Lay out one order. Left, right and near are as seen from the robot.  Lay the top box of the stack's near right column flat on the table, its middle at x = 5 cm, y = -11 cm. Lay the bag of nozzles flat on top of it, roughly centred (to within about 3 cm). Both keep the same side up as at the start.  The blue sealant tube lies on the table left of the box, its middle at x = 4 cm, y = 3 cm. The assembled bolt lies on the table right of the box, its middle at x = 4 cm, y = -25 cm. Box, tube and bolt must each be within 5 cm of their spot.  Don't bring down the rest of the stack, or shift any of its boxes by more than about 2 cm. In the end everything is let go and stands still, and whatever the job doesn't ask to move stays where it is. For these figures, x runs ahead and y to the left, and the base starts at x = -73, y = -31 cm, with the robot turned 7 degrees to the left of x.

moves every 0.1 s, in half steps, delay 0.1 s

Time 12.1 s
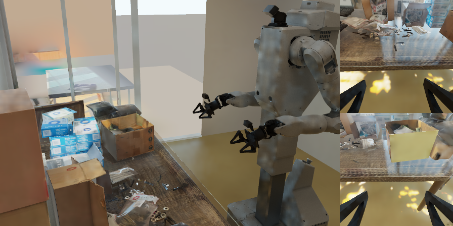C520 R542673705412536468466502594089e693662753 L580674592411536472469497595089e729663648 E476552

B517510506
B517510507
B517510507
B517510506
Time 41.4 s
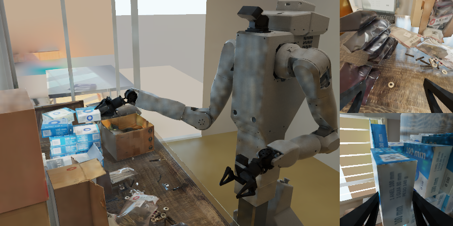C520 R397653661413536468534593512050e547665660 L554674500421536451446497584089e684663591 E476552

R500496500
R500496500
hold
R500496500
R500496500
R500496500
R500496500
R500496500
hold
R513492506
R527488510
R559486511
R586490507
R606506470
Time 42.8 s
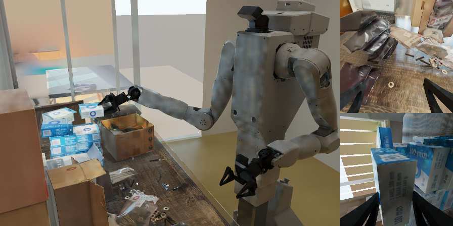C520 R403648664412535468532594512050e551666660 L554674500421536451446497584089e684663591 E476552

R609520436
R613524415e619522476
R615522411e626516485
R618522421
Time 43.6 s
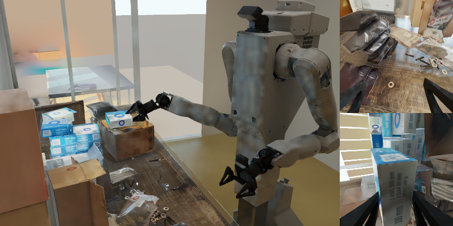C520 R445653637412535467533594511050e594672654 L554674500421536451446497584089e684663591 E476552

R624572445503502496500e645470541
R629594437501498494500e646462539
R630604433499496494500e639454540
R624614447501500494500e627452544
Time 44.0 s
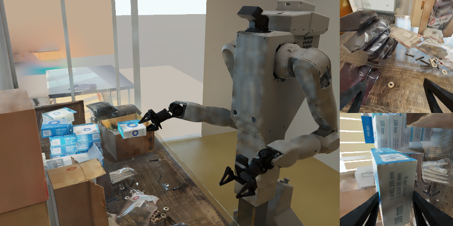C520 R464663626413534466532594512050e615669662 L554674500421536451446497584089e684663591 E476552

R619620454503500494500e612450548
R614628459503500492500e594450547
R609626463504498490500
R593610472505498493500
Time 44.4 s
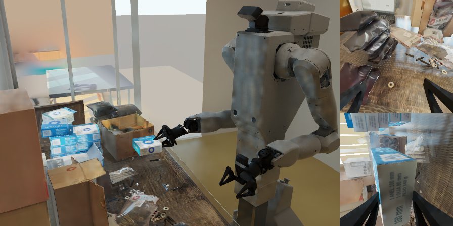C520 R484684615414535464533594512050e633661670 L554674500421536451446497584089e684663591 E476552

R581594476e534470540
R560582477e508482550
R543580484503496494500
R513562510
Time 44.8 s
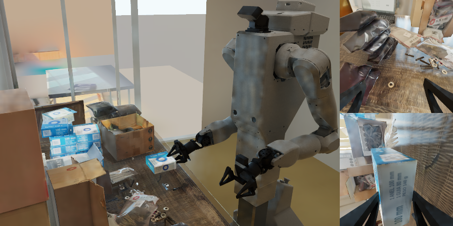C520 R500704609415538463536592513050e639657677 L554674500421536451446497584089e684663591 E476552

R503544507e474502534
R502530498e469502544
R500524500
R494512509504502503514
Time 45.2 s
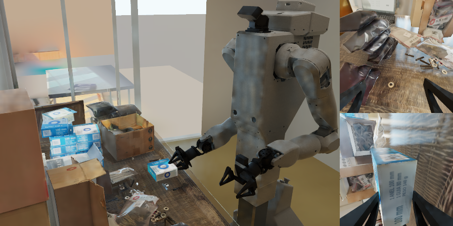C520 R500711609415539463536592513050e636658681 L554674500421536451446497584089e684663591 E476552

R500502502502502500509
R505500497e497496506
R506502499e497496506
R504504499
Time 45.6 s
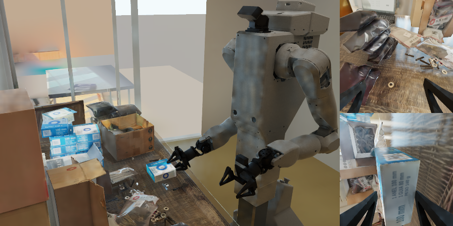C520 R499711610415537464535593513059e635658683 L554674500421536451446497584089e684663591 E476552

R504504503
R504502503
hold
hold
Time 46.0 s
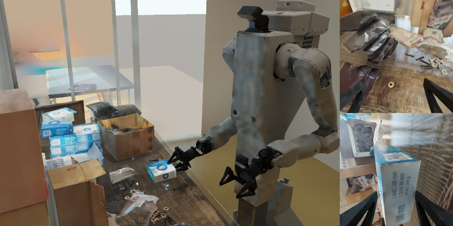C520 R500711609415538464536592513059e635658683 L554674500421536451446497584089e684663591 E476552

hold
R514496504
R523490510
R532480513500498500507
R536472516502496502507e514470551
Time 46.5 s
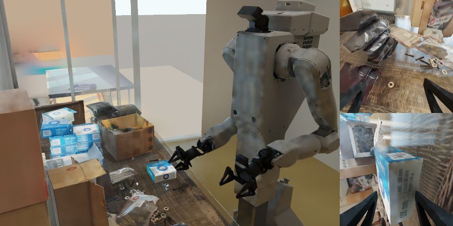C520 R502710611415538464536592514060e636657685 L554674500421536451446497584089e684663591 E476552

R527448508505488507500e502470567
R515428506510480512500
R493404509519470519500
R484394499525460522500
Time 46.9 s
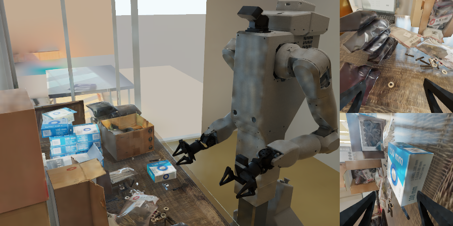C520 R506698612417535457527593523064e634652698 L554674500421536451446497584089e684663591 E476552

R454422497531456523496
R432454495537454524500
R410490490541454525493
R397506488543454525500e345514548
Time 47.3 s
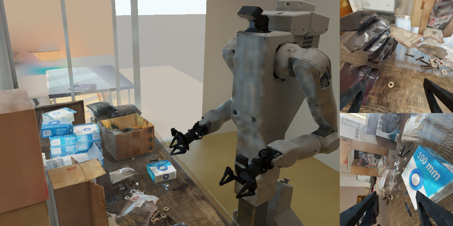C520 R499688611424533444507590543060e621651711 L554674500421536451446497584089e684663591 E476552

R420508493532468517500e386510527
R412506496532470517500e385504524
R415510489534464517500
R443514491524474512500
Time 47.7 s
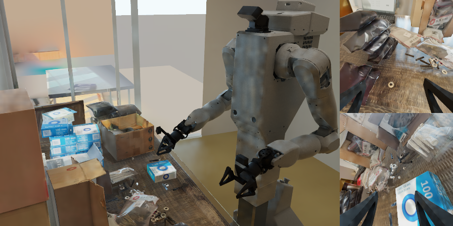C520 R484691609435538435483577562057e599653717 L554674500421536451446497584089e684663591 E476552

R427502499528478515494
R422510492540472516494
R417520489548470516495
R427496503530486513500
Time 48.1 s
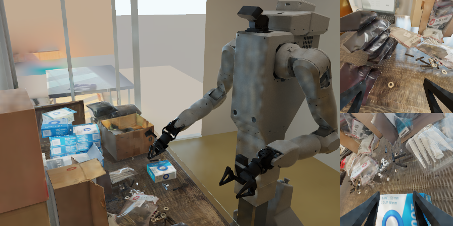C520 R469698607445551434461554574051e576651720 L554674500421536451447497584089e684663591 E476552

R431492499530488513500
R466504495523490506500
R460516494532488505500
R455500503525492508500
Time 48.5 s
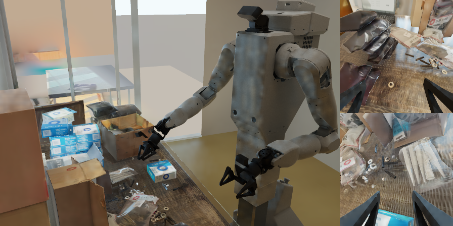C520 R460698607446559440453537580050e561649718 L554674500421536451446497584089e684663591 E476552

R443498499531490509500
R453494501525494508500e458494481
R450502498531490509500e449494474
R439504499539490510500
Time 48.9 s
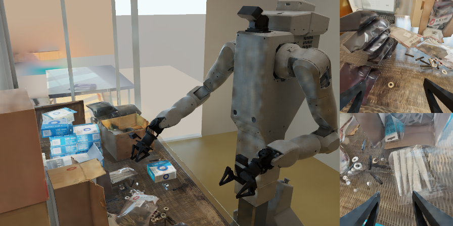C520 R452699607445566448446520582050e552648715 L554674500421536451447497584089e684663591 E476552

R452506495531492507500
R456490497519494507500
R471486504509498505500
R489496506
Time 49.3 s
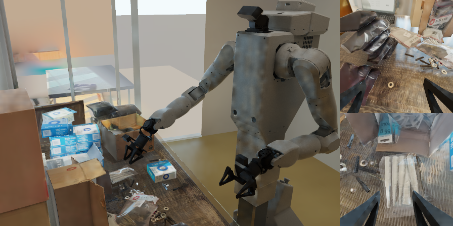C520 R443699606444571457441502581050e544648711 L554674500421536451447497584089e684663591 E476552

R504504503
R504504503
hold
hold
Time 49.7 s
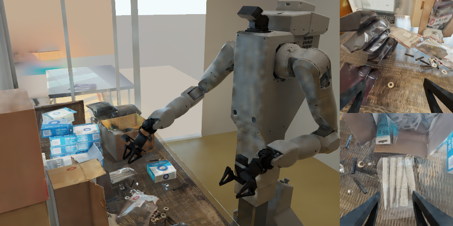C520 R443700606444571458441502581050e543647710 L554674500421536451447497584089e684663591 E476552

hold
R492512499
R483522493
R466538487
R452540472
R459534475
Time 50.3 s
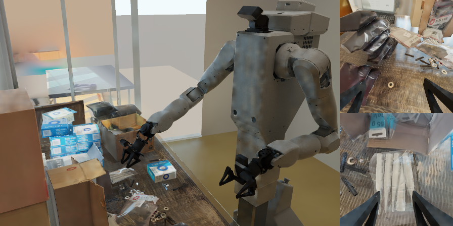C520 R439708606444573459441500581050e542648707 L554674500421536451447497584089e684663591 E476552

R473524482
R484516483
R490518488
R496510489498500500495
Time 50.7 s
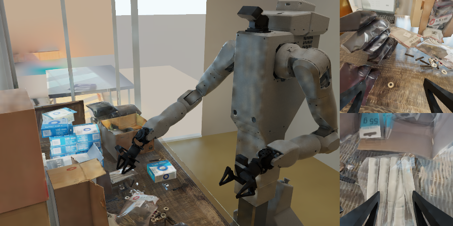C520 R434715604444572460442500581050e539650701 L554674500421536451447497584089e684663591 E476552

R497498491498500500495
R497492493500500500490
R499492496500500500490
R501494496498500500490
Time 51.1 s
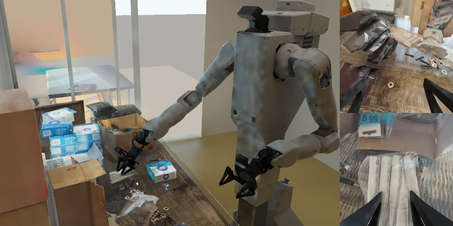C520 R434716603444572459442500581037e539651700 L554674500421536451447497584089e684663591 E476552

R501494496498500500490
R501494496500500500490
R501494496500500500490
R500496498498500500490
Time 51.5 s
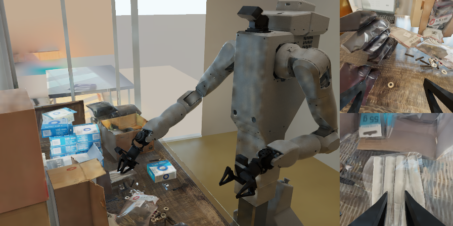C520 R434716602444572459442501581024e539651699 L554674500421536451447497584089e684663591 E476552

R500496500500500500490
R500496500500500500491
R500496500500500500492
R500496500500500500493
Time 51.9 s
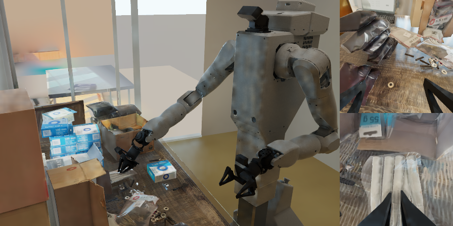C520 R434716602444572459442501581014e539651699 L554674500421536451447497584089e684663591 E476552

R500496500500500500495
R500496500500500500495
R500486500500500500505
R500476500
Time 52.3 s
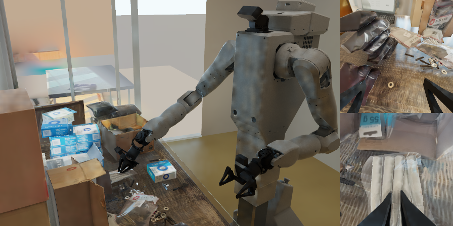C520 R434716602444572459441501581013e539651700 L554674500421536451447497584089e684663591 E476552

R506454501
R510434502
R515424506
R521424507
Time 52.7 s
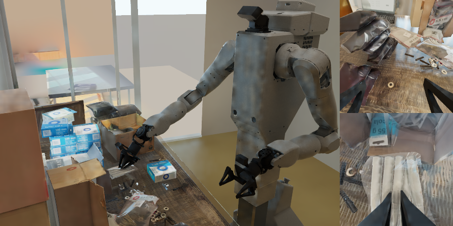C520 R436707601444572459442502581013e539650701 L554674500421536451447497584089e684663591 E476552

R519444505
R516464504
R505484505
R503496507e494486511
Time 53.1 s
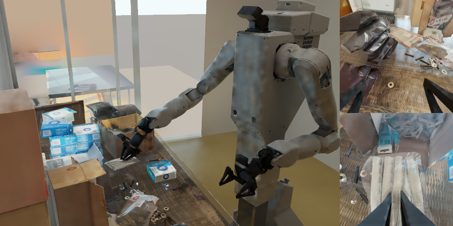C520 R439697601444572458441502581013e540649705 L554674500421536451447497584089e684663591 E476552

R499496506e493486509
R495494507
R493490503
R493490503
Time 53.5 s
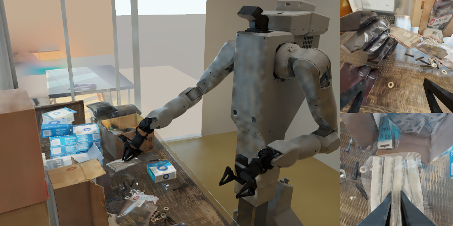C520 R440698602445573459441501581013e540648706 L554674500421536451447497584089e684663591 E476552

R495492503
R498494502
R498494500
R500496500
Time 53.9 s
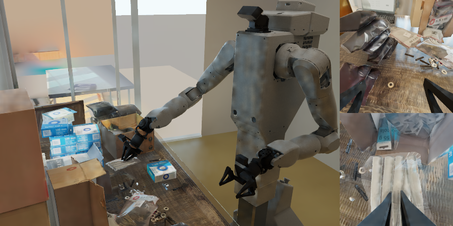C520 R439698602445572459441501581014e540648707 L554674500421536451447497584089e684663591 E476552

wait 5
R500496500
R500496500
R500496500
R516492500500502500500
R530490501498504500500
R571486499496508499500
R605486502496514499500
R640492496496518497500e591522524
